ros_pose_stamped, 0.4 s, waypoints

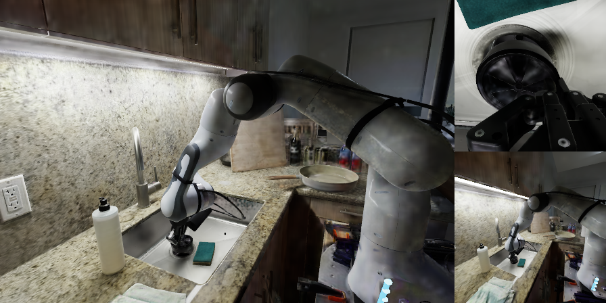R 658 -90 -109, 19 -1 -98, -8 100 -2, 8. Camera 125 546 476, 42 -87 -25, -90 -43 -2
pose: {position: {x: 0.6578, y: -0.0901, z: -0.1092}, orientation: {x: -0.043, y: 0.995, z: -0.008, w: 0.094}}
gripper: {position: 0.0077}

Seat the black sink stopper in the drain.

pose: {position: {x: 0.6614, y: -0.0903, z: -0.1183}, orientation: {x: -0.033, y: 0.995, z: 0.001, w: 0.099}}
gripper: {position: 0.0001}
